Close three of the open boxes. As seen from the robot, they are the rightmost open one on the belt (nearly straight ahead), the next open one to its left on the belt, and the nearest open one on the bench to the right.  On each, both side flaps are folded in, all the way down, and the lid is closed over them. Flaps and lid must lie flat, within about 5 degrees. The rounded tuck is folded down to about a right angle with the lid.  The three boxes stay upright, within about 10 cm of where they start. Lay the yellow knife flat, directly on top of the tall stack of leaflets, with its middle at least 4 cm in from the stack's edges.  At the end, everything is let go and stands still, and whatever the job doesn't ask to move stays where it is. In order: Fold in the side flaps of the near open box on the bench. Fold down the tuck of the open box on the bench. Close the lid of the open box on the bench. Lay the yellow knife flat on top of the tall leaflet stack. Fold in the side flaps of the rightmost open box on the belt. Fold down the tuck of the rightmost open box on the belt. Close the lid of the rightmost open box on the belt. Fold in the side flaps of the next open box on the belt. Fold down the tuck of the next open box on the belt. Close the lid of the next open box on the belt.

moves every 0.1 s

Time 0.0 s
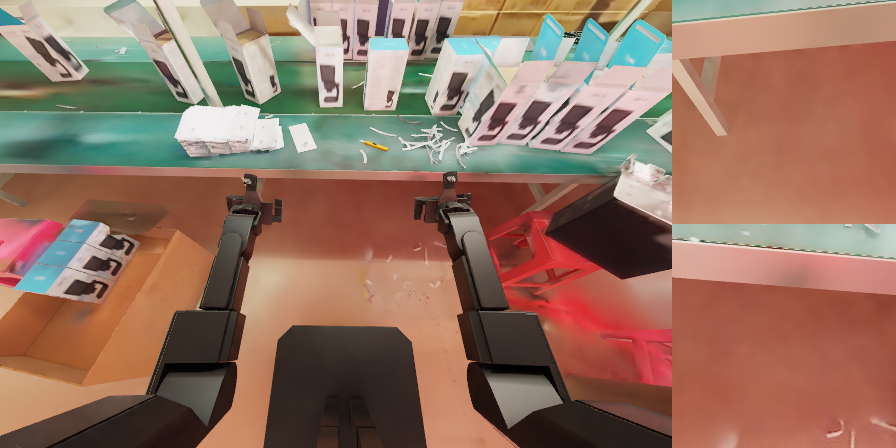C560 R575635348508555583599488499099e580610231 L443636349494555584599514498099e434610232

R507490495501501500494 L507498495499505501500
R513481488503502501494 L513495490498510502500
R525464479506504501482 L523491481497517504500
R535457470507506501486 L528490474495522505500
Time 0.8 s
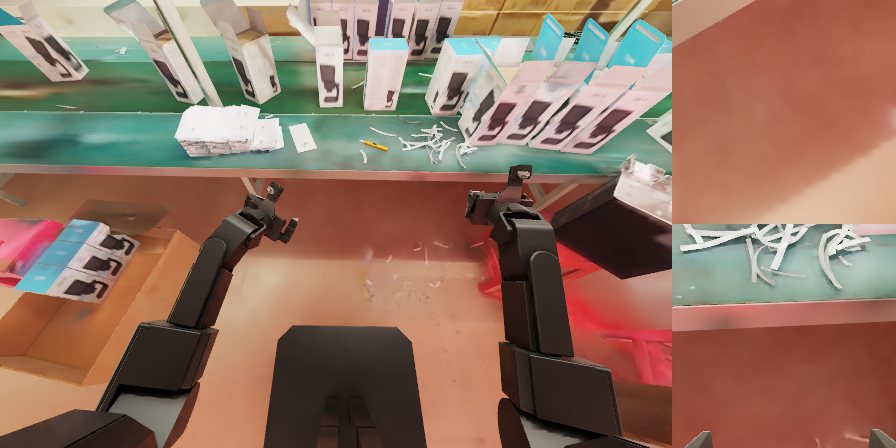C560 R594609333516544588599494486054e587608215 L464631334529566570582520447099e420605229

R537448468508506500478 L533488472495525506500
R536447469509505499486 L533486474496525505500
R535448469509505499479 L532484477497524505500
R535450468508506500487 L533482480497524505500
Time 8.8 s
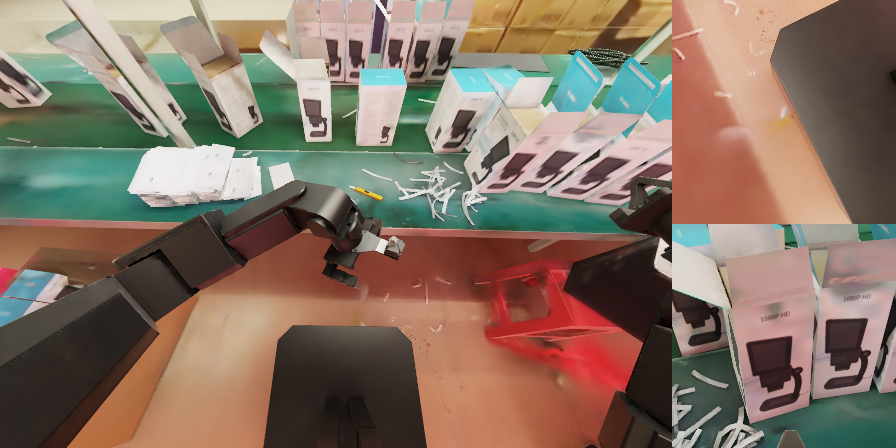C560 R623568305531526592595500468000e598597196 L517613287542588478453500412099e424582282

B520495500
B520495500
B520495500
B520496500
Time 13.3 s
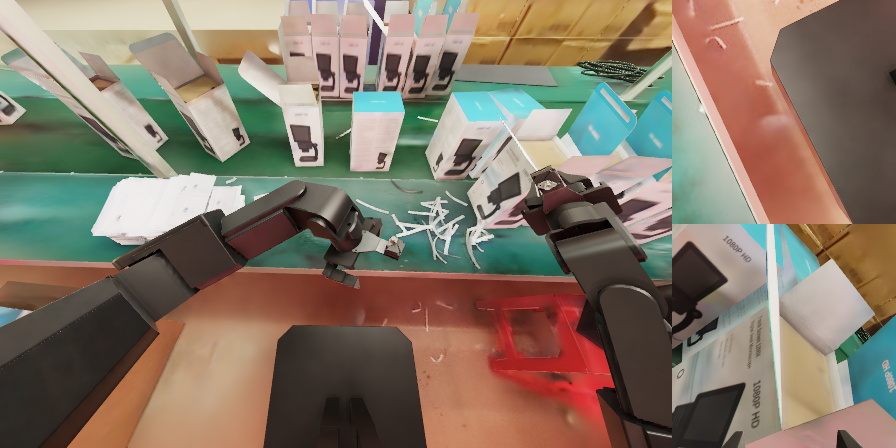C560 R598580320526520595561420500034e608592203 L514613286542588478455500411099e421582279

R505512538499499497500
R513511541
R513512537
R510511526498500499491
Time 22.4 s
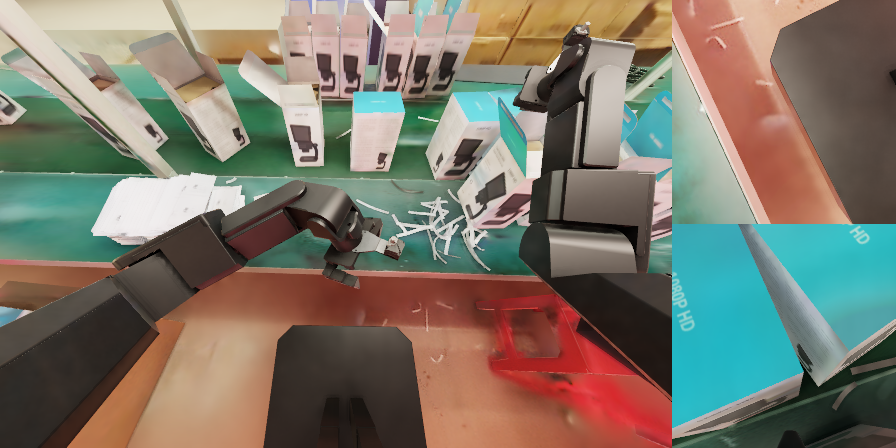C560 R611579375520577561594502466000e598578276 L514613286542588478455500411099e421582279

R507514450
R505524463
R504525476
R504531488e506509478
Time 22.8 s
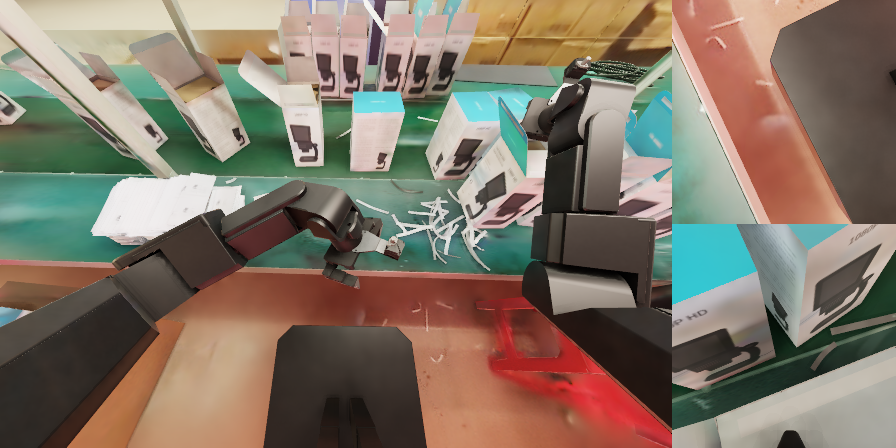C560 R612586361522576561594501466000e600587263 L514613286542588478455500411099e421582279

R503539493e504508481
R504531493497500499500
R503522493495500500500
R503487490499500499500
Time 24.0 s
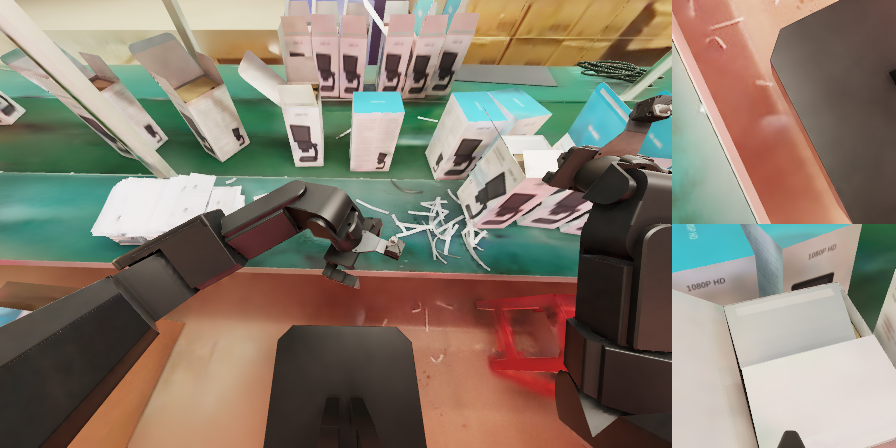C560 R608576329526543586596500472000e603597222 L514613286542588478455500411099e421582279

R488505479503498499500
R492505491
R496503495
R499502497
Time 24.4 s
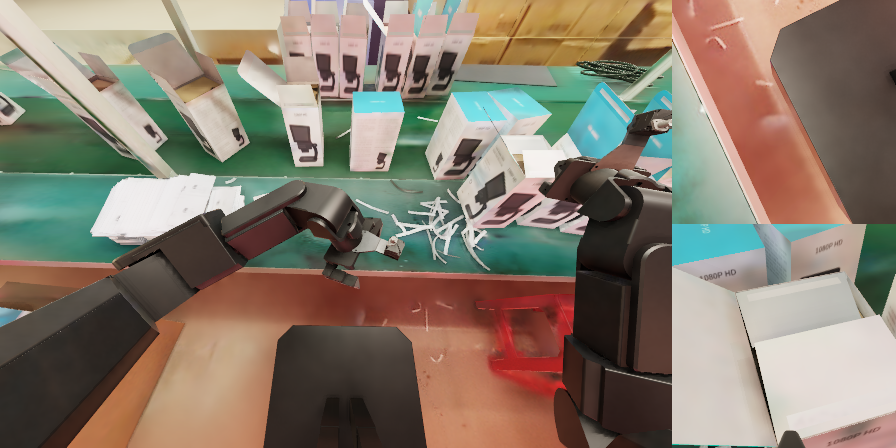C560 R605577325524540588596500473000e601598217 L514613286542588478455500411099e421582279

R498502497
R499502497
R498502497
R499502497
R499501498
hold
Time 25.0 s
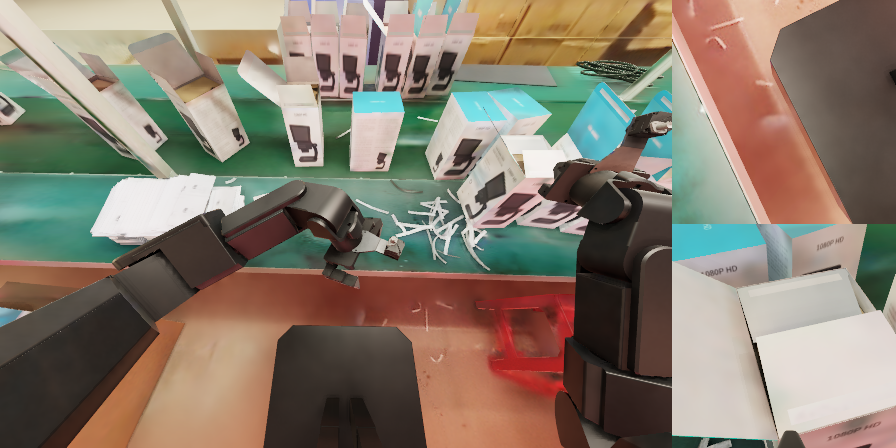C560 R604577324524541588596500474000e601598216 L514613286542588478455500411099e421582279

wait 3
R494503500
R488505500
R476511500501499500500
R468514500502499500500
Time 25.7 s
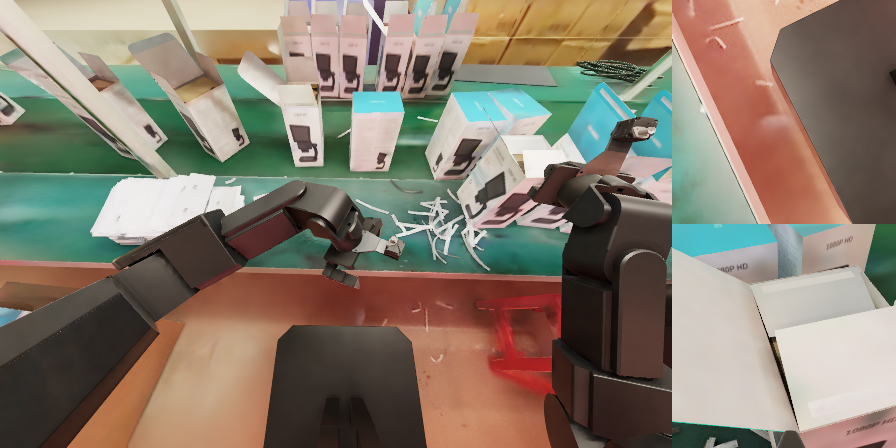C560 R601578324525539589596499473000e598600216 L514613286542588478455500411099e421582279

R463521500
R461524501502499501500
R471519514
R482517526498499502500
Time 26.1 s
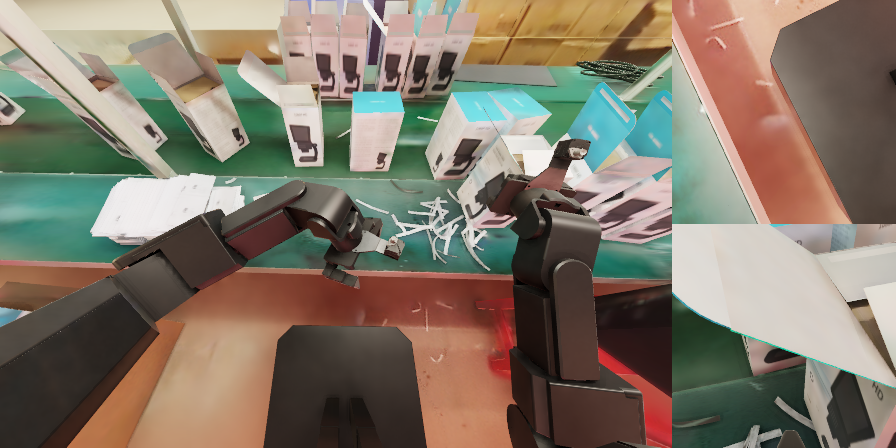C560 R587586326523537590597500475000e587605216 L514613286542588478455500411099e421582279

R498498535
R503482538
R512467526
R521460515502500499500
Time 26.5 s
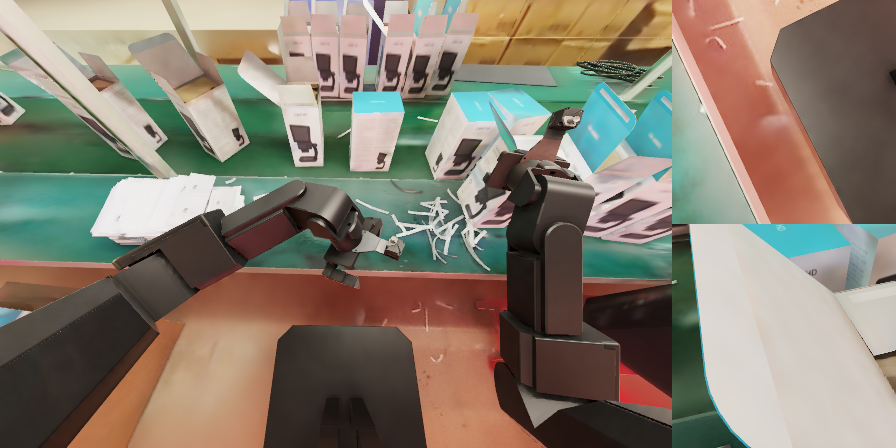C560 R587580336522539589597502475000e588604229 L514613286542588479455500411099e421582279

R527453509503503498500
R528448507503506498500
R524453508505506499500
R529462506504507498500
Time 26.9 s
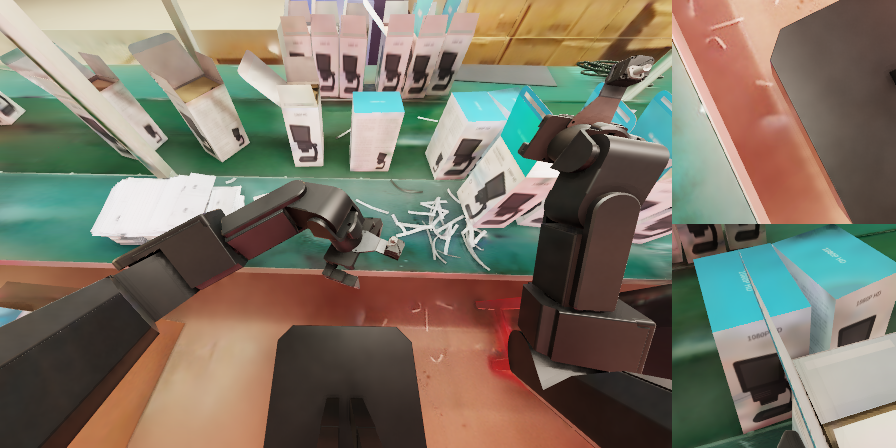C560 R596566338527537589595501470000e594600238 L514613286542588479455500411099e421582279

R529479503500506499500
R526486504500503499500
R523493503499501500500
R522498503497501500500
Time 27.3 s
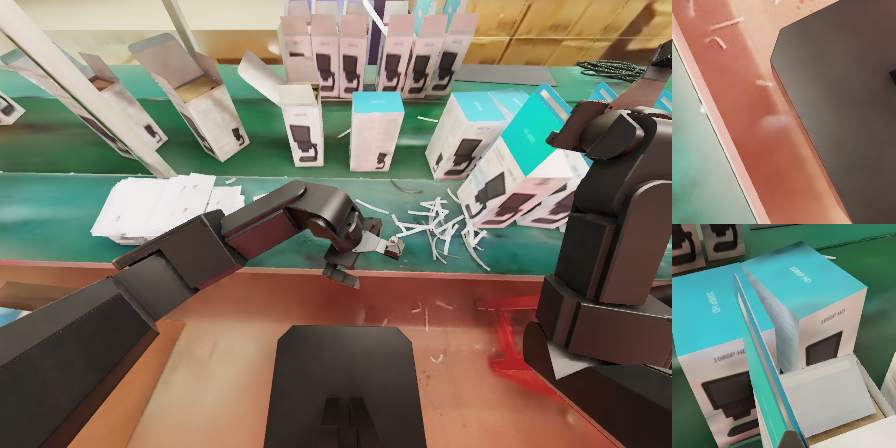C560 R603561337530537588595501467000e599598240 L514613286542588479455500411099e421582279

R520498504497502501500
R518498504497501501500
R517499505
R518501504498502501500
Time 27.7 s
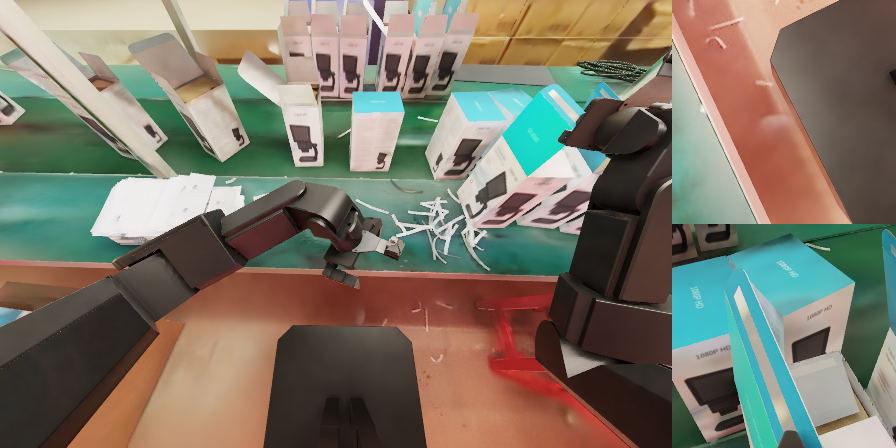C560 R609561337530541586595500467000e602596239 L514613286542588479455500411099e421582279

R514509503497502501500
R510514503497502501500
R507519503497501501500
R505524502
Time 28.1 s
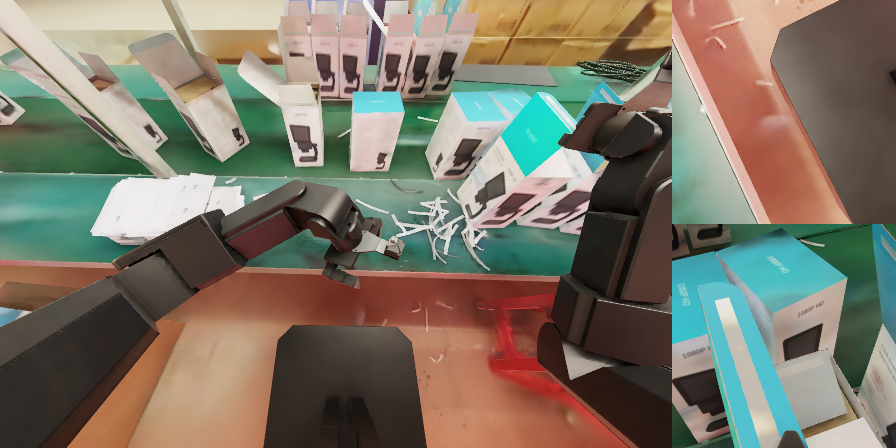C560 R611564338531541586594500466000e603595238 L514613286542588479455500411099e421582279

R504520501497501501500
R504517501496501502500
R503505501495501502500
R503493501495501502500
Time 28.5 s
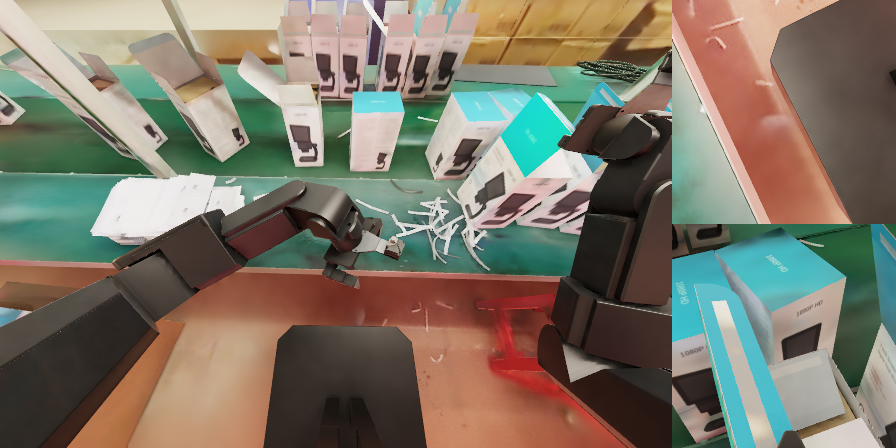C560 R611564338531542585594500466000e603595237 L514613286542588478455500411099e421582279

R508487491498499500500
R511484481502496499500
R519497467502495498500
R522514460501495498500
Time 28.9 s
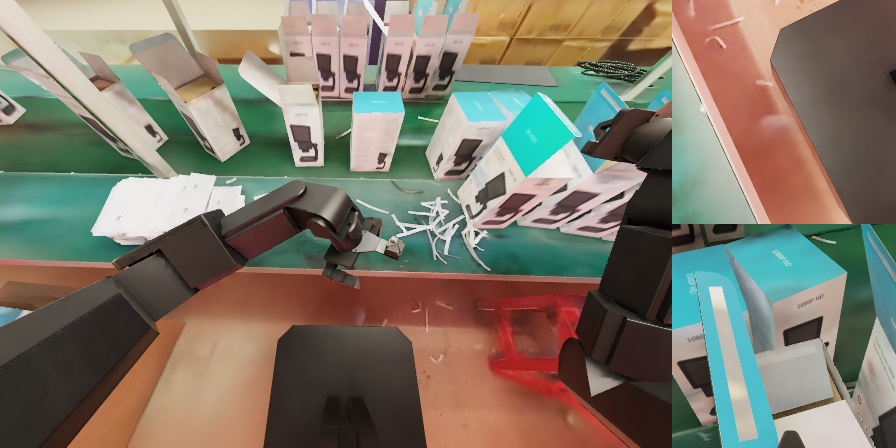C560 R614563330523542588596501474000e607594230 L514613286542588479455500411099e421582279

R516516473
R509504490e508494485
R501490503e507495503
R500492502
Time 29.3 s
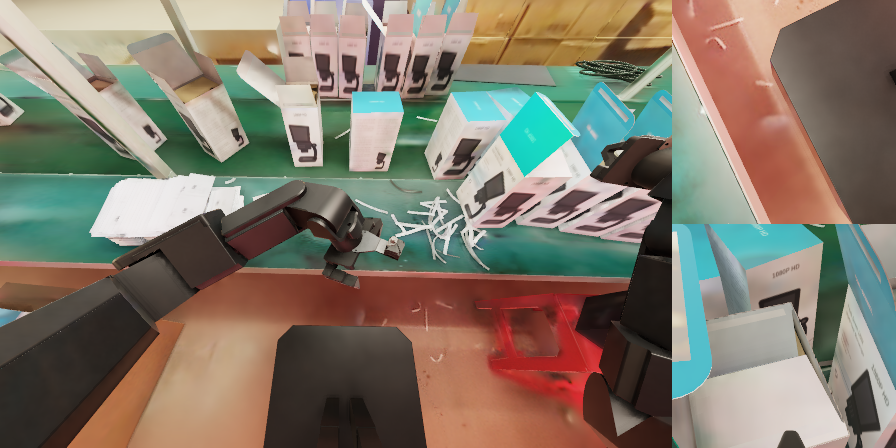C560 R618567324524543587596500473000e609593220 L514613286542588479455500411099e421582279

R499495502
R499495502
R500495502
R499496502
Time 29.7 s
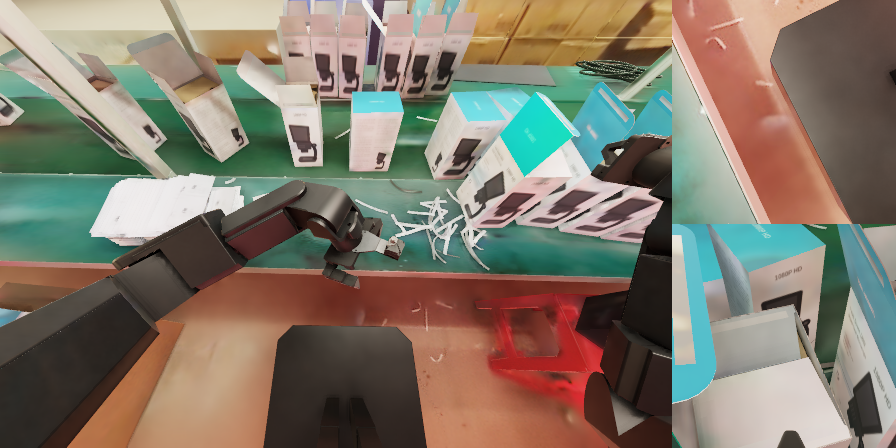C560 R617567324524543587596500474000e609593220 L514613286542588479455500411099e421582279

R500497501
hold
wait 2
R500507503499499501500
R500515506499498501500
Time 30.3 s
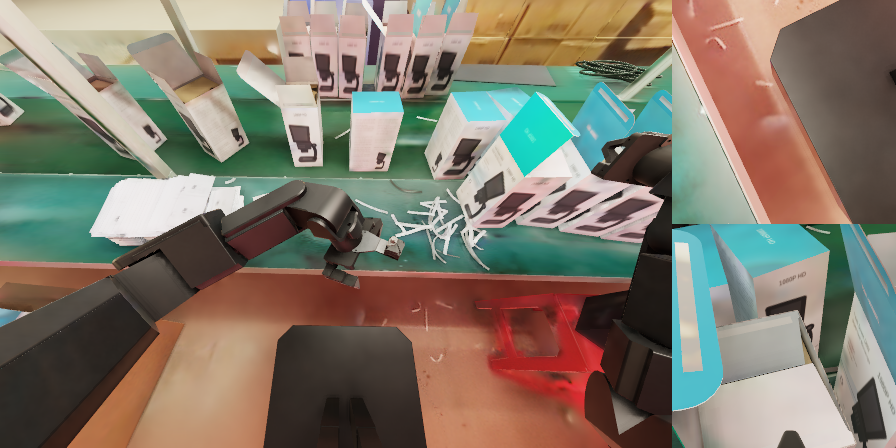C560 R617566325523542588597500475000e609593220 L514613286542588479455500411099e421582279

R502531510497497501500
R504548511494496502500
R504561522491498503500
R504567533489501503500
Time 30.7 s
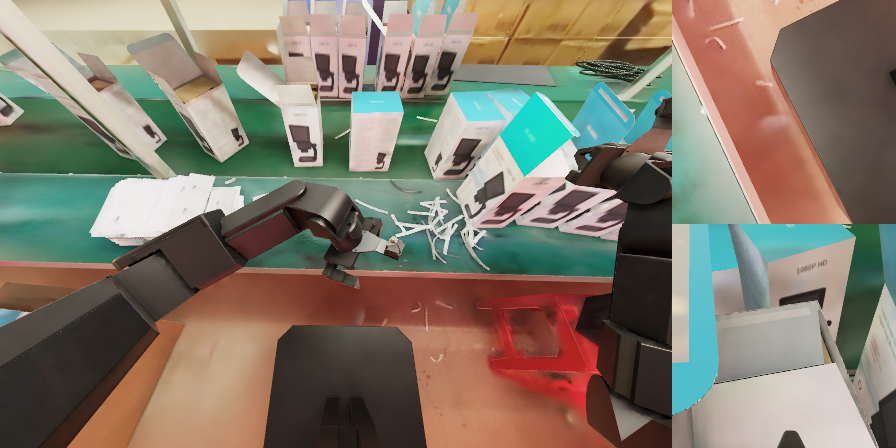C560 R617578333518543588598499481000e609593220 L514613286542588478455500411099e421582279

R503564527491502502500
R502557516494501503500
R503542502494501502500
R503529497494502501500
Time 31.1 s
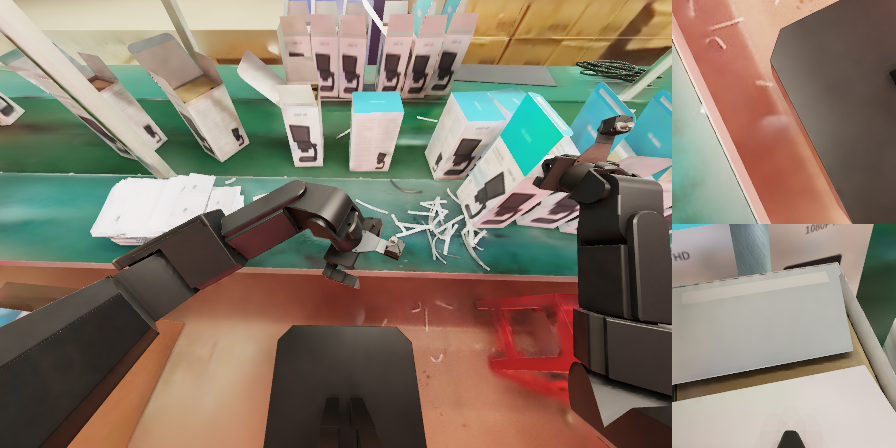C560 R618591340517546587598500480000e607594224 L514613286542588479455500411099e421582279

R499497492498501500500
R495475488500501500500
R487464470507503498500
R479464455512504497500
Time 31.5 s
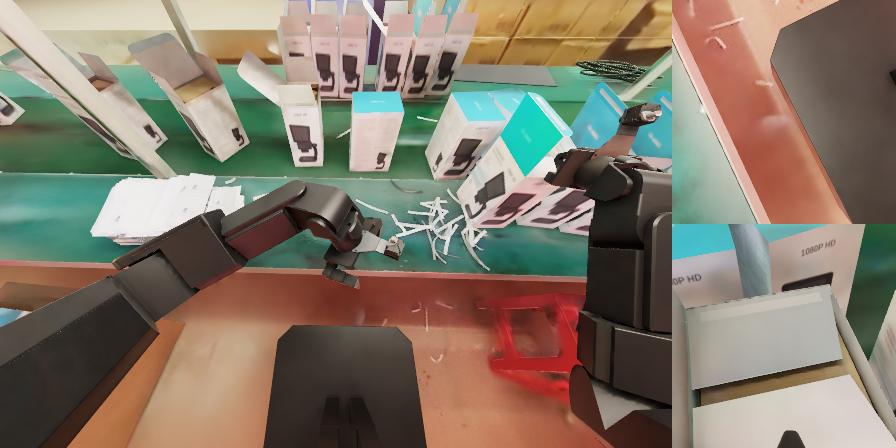C560 R615581334521542588597500477000e606595222 L514613286542588479455500411099e421582279

R477483456508503498500
R480493470505502499500
R493495486503502499500
R498499492
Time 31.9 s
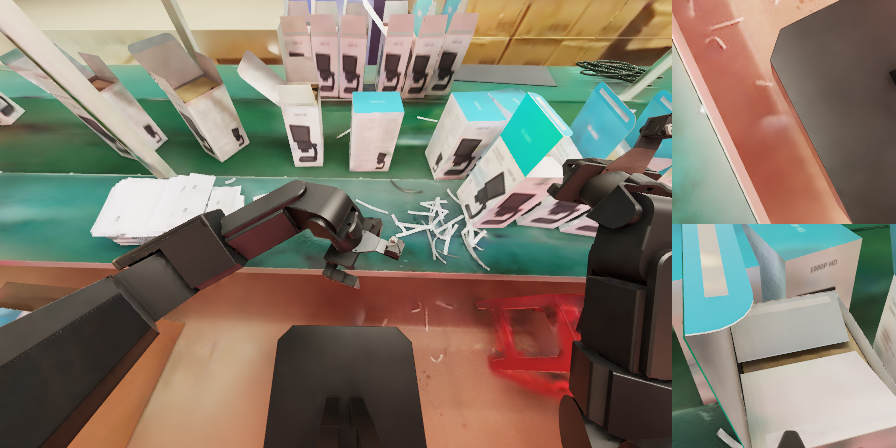C560 R608576325522535591597500476000e601598213 L514613286542588479455500411099e421582279

R502507495
R502507495
R502507496
R502507496
R501506497
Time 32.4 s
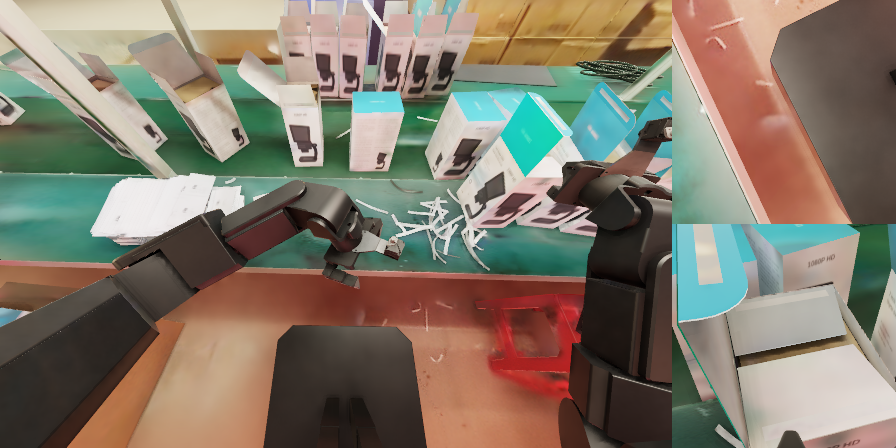C560 R609577324523535591597500476000e601598213 L514613286542588479455500411099e421582279

R501504498
R501502499
hold
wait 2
R485497500
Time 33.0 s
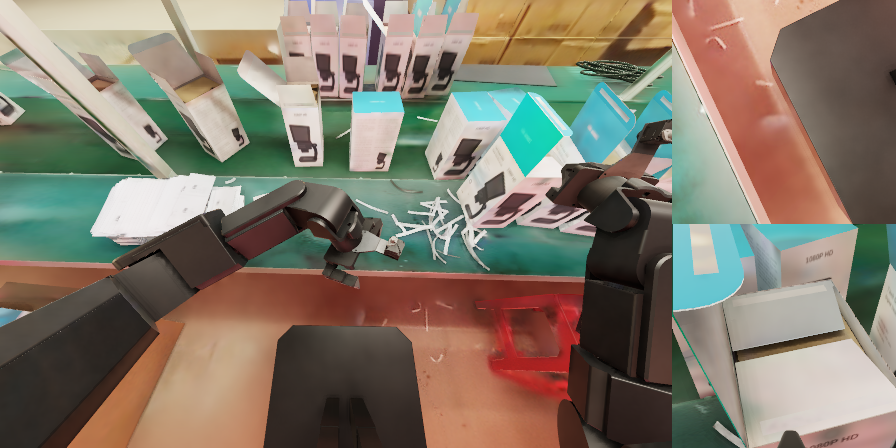C560 R609577324523536590597500475000e600598212 L514613286542588479455500411099e421582279

R471494501
R457493507502498502500
R459490512504498501500
R474491524503498501500
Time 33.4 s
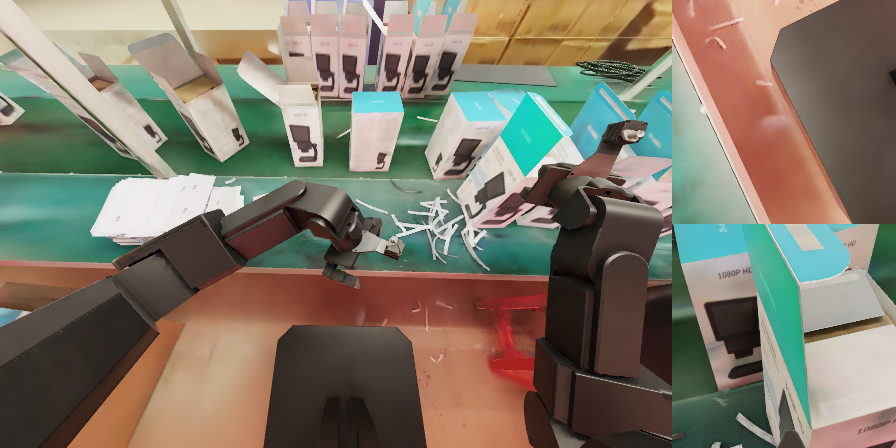C560 R599578324526537589596499472000e593603216 L514613286542588479455500411099e421582279

R486491534502497501500
R510486536500499500500
R525487531497499500500
R546491520496500500500
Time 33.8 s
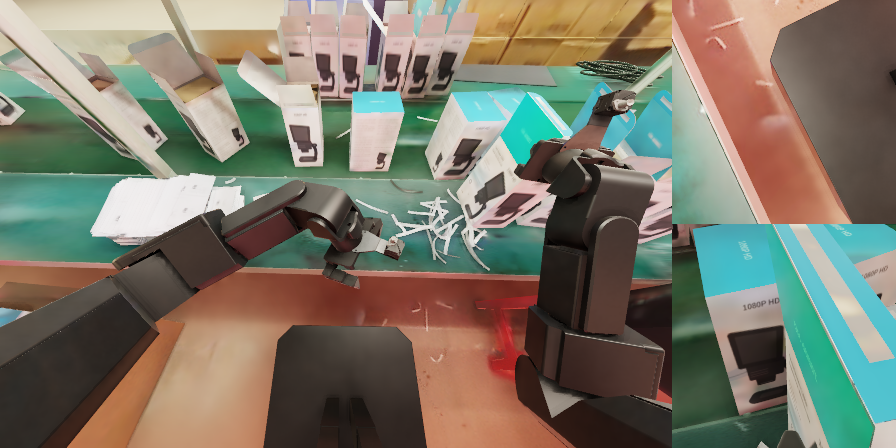C560 R599574336521538590597501476000e595601228 L514613286542588479455500411099e421582279

R566494511496502500500
R561511505495503500500
R550522503495503500500
R532533502493501502500
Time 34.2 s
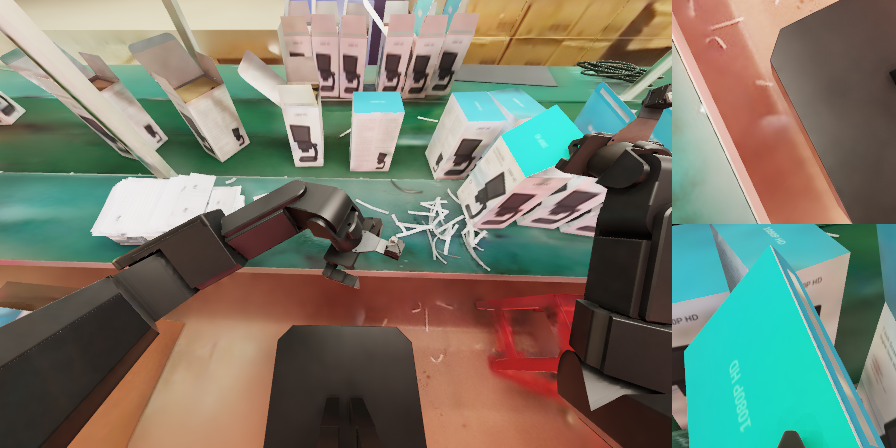C560 R619577338523541588597500474000e606595227 L514613286542588479455500411099e421582279

R527541500492501502500
R520537501493500502500
R515535500493501502500
R510536499494501502500
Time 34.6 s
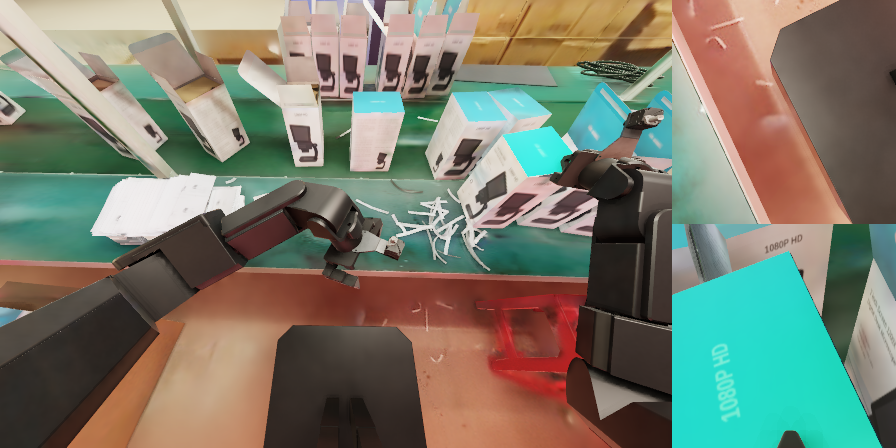C560 R624586338523545586597500475000e607595225 L514613286542588479455500411099e421582279

R507537498495501502500
R504529498495501502500
R503521497495500502500
R501492496495500502500
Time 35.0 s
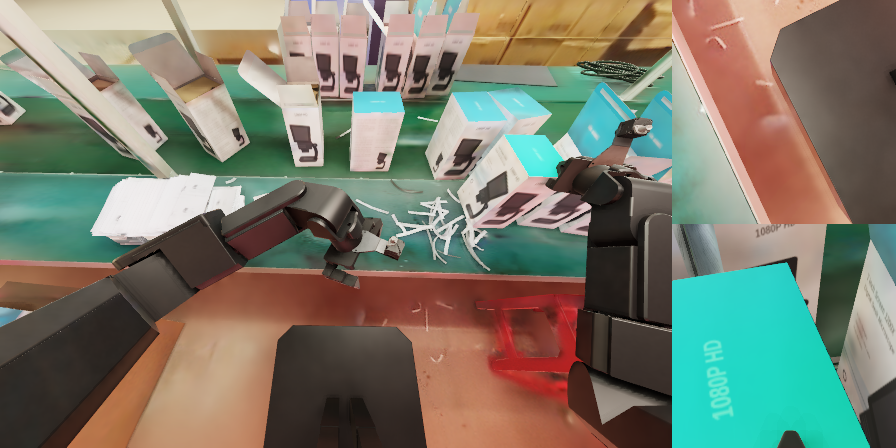C560 R625591338523547585597500474000e607595224 L514613286542588479455500411099e421582279

R501466495495500501500
R486461485503504499529
R471457476512507495529
R453467467513506495540
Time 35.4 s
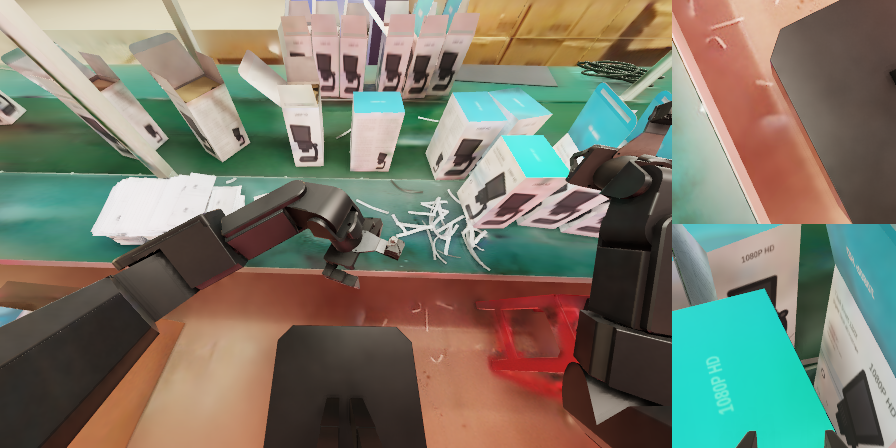C560 R621579330533543584593498464030e603597222 L514613286542588479455500411099e421582279

R446482464511505498533
R448478466511506497540
R450474466512506497536
R457479474510503499536
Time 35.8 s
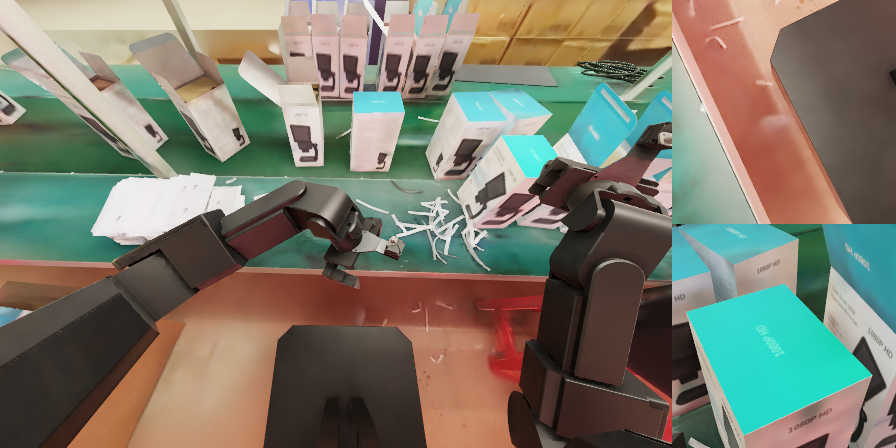C560 R604573316545530584588498453085e586605215 L514613286542588479455500411099e421582279

R467485479507502500522
R483490491504500499510
R490494498
R497498501e497501501
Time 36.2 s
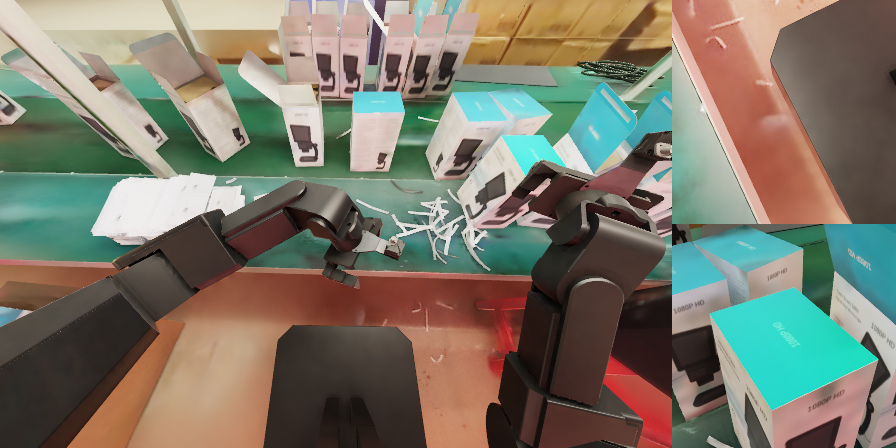C560 R598571313547526584587499452099e579607212 L514613286542588479455500411099e421582279

R497497501e497501501
R499497500
R499496500
R499497500
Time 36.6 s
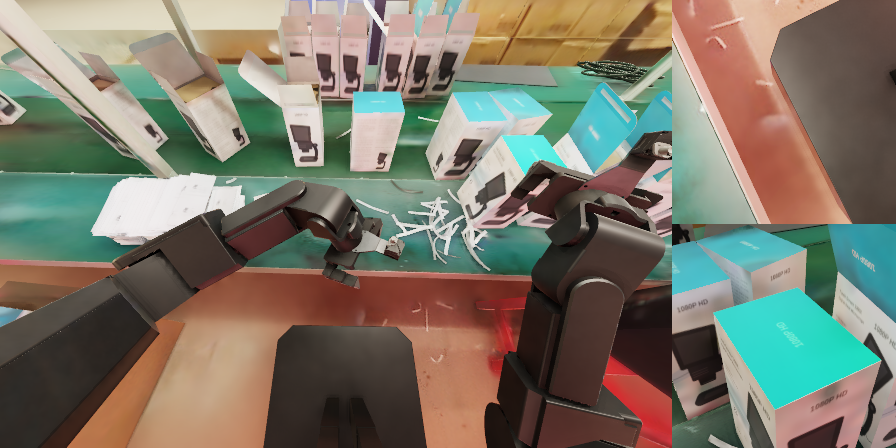C560 R598571313547526584588499452099e579608212 L514613286542588479455500411099e421582279

R499497501
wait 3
B506501500
B510501500
B515502500
B519503500
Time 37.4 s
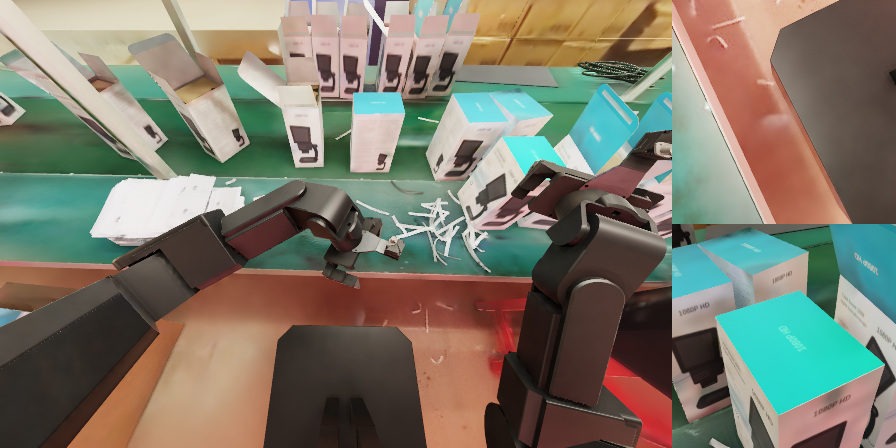C560 R603570314547526584587499451099e583607214 L519612288542588478454500411099e426581282

B521503500
B521503500
B521503500
B521503500
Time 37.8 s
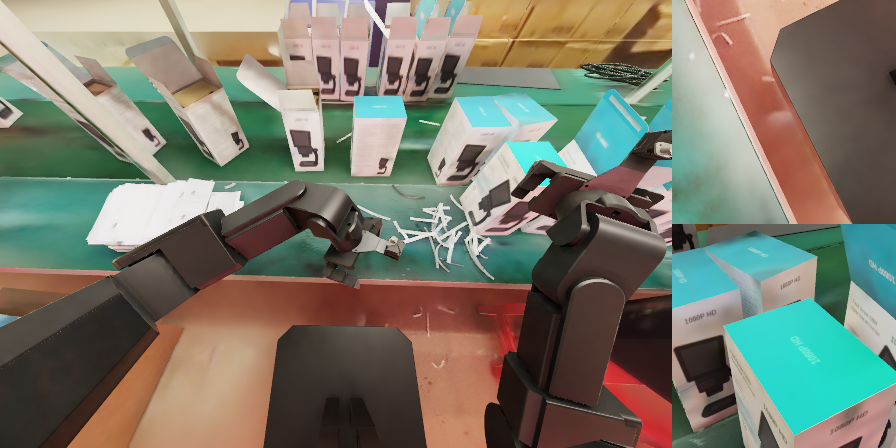C560 R598574319546526585588499452099e579611219 L514616292542588479455500411099e421585285

B520504500
B520504499
B520504500
B520504500
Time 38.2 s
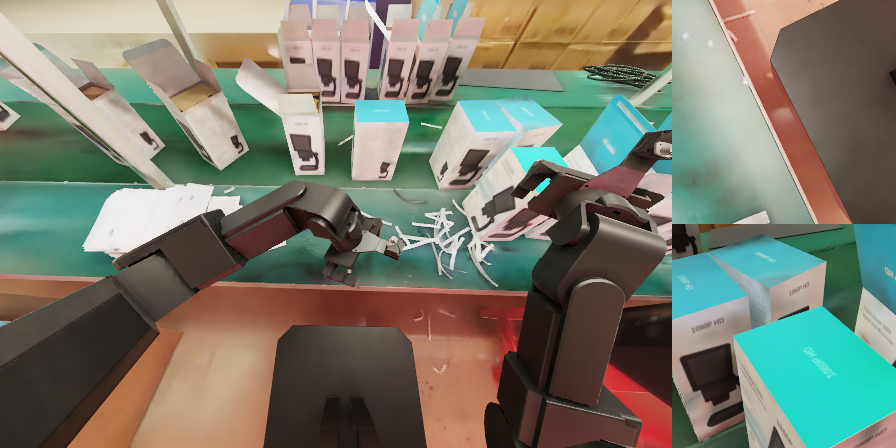C559 R596571316548526584587499451099e576608216 L513614290542588478454500411099e420583284

B521503500
B521503500
B521503500
B521503500
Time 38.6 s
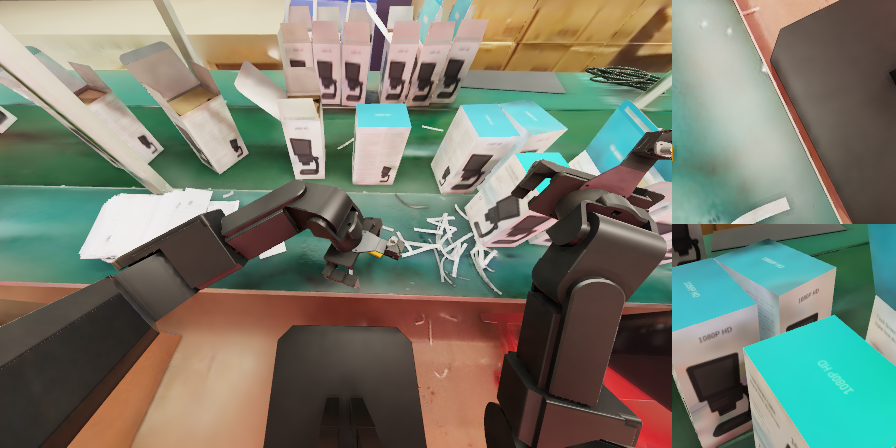C560 R597567313547526584587499452099e578604213 L514610287542588478454500411099e421579281

B520504500
B520504500
B520504500
B520503500
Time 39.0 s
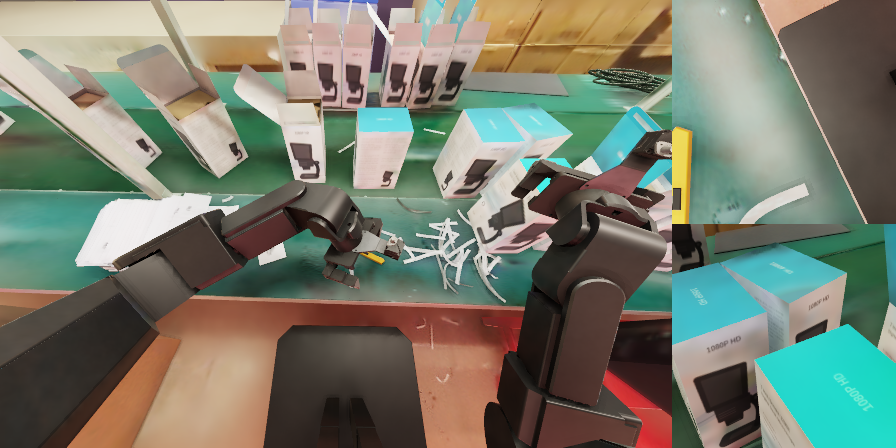C559 R598573316547526585588499452099e579610216 L515616290542588478454500411099e422585283

B521503500
B521503500
B521503500
B521504500
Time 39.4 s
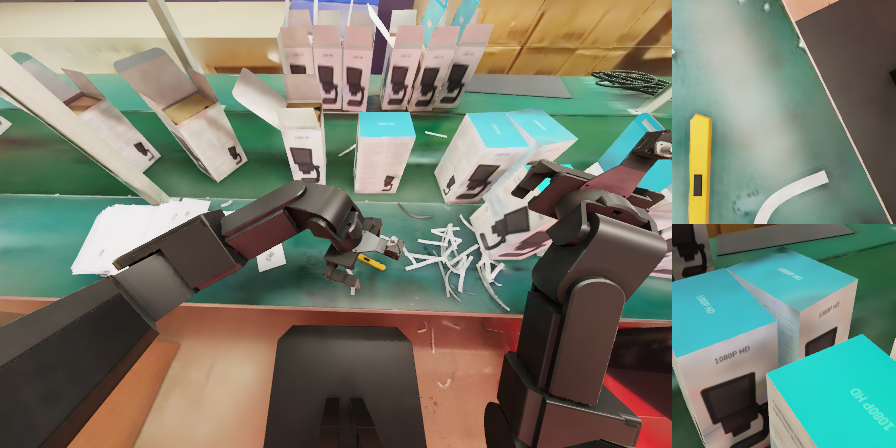C560 R601568317548526584587499451099e581605217 L517611291542588478453500411099e424580286

B520504500
B520504500
B520504500
B520503500
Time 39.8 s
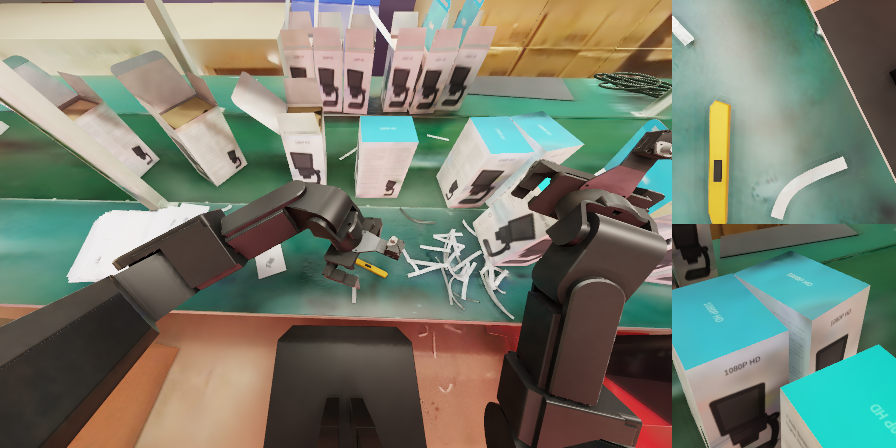C560 R596568315547526585588499452099e577605215 L513610289542588478454500411099e420580282

B521503500
B521503500
B521503500
B521504500
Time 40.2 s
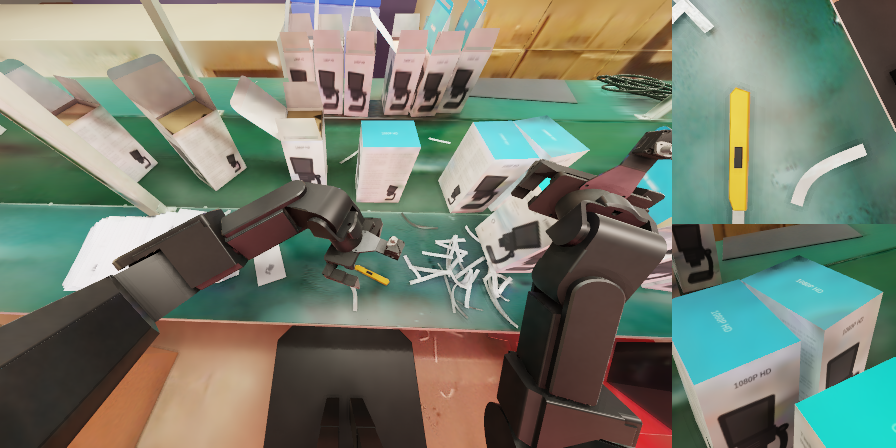C559 R599568314547526585588499452099e580605214 L516611287542588478455500411099e423580280

B520504500
B520504500
B520504500
B520503500
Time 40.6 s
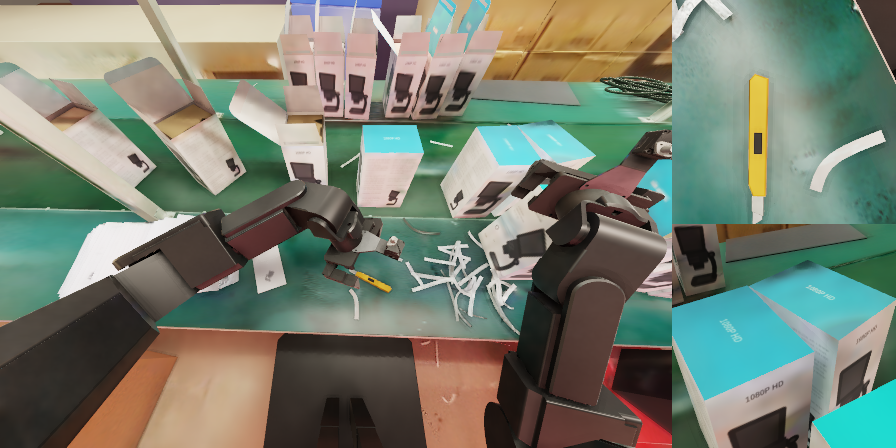C560 R600570313547526584587499451099e580608213 L516613287542588478454500411099e423582281

B520503500
B521503500
B521503500
B521504500
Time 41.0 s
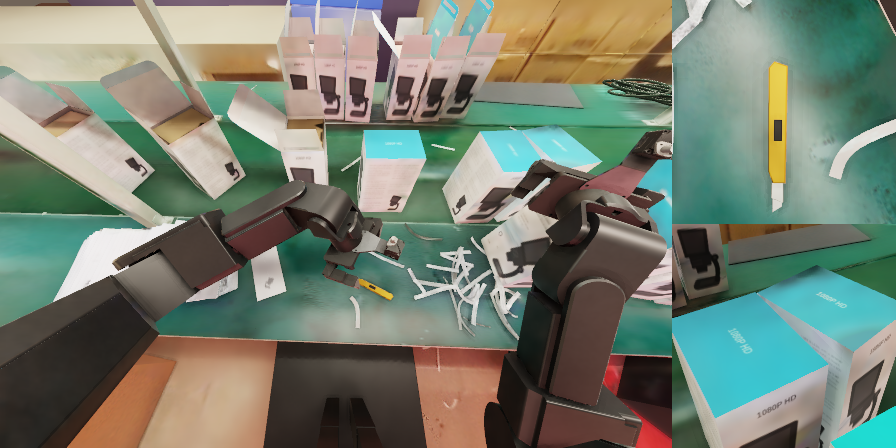C559 R601568319547526584587499451099e582605219 L518611293542588478454500411099e425580287

B521504499
B516503500
B510502500
B506501500
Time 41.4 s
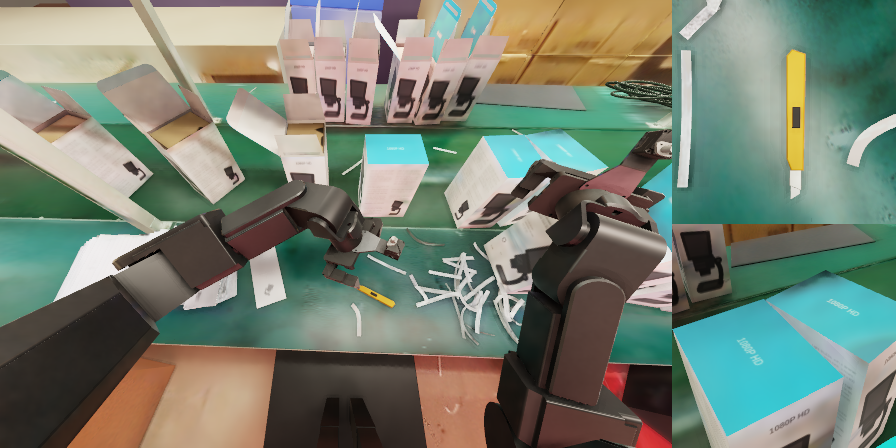C560 R601567314547526584587499452099e582604214 L518610288542588478454500411099e425579282

hold
hold
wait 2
L502511498500500500488
L504524495500500500488
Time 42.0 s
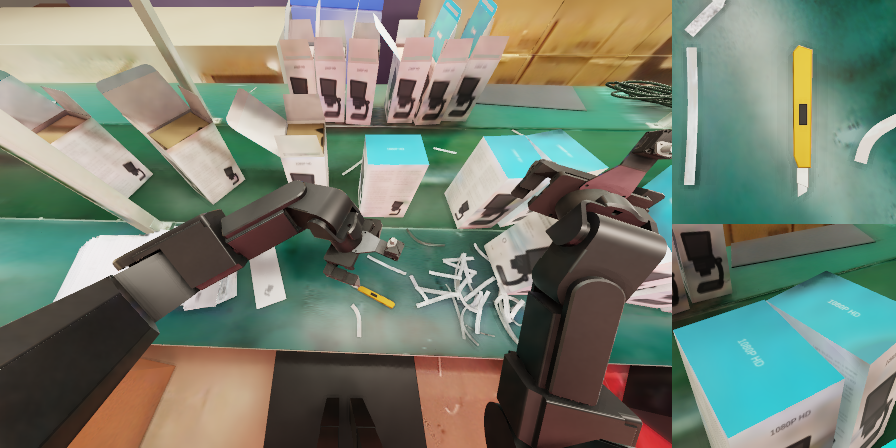C560 R601567314547526584587499452099e582604214 L518612288542589480454502411090e425580281

L506546489498499500468e506514487
L511559484497499500475e511520481
L512564481497500502476
L520563479496500501491
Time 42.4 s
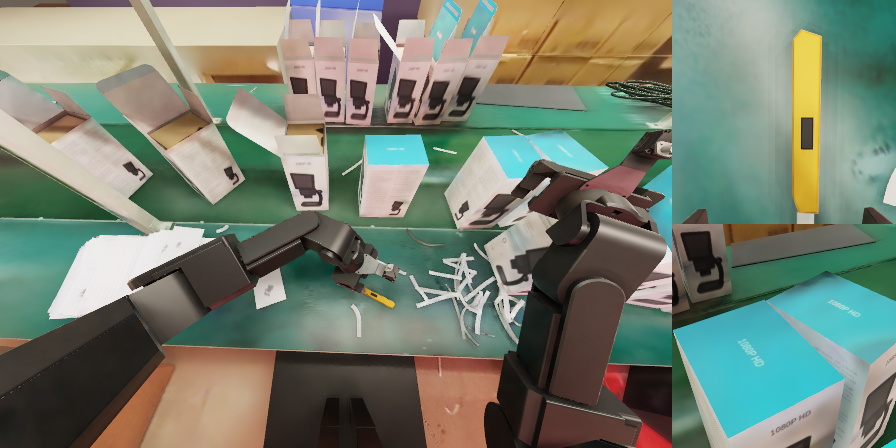C560 R601567314547526584587499452099e582604214 L521631286543589482455504411055e428586275

L519544483496500500495
L513529490497499501500
L506519494
L506516492
